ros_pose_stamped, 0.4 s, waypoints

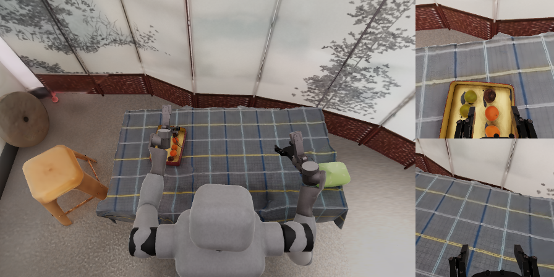R 471 -354 259, 80 17 -57, 23 -97 4, 70. L 640 224 177, 68 -6 -73, -8 -100 0, 53. Camera -103 32 1397, 48 -1 -88, -2 -100 -1
right_pose: {position: {x: 0.4708, y: -0.3544, z: 0.2591}, orientation: {x: -0.879, y: -0.114, z: -0.461, w: 0.035}}
right_gripper: {position: 0.0702}
left_pose: {position: {x: 0.6398, y: 0.2243, z: 0.1769}, orientation: {x: 0.929, y: -0.037, z: 0.369, w: 0.015}}
left_gripper: {position: 0.0531}

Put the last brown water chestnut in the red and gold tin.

finished: true
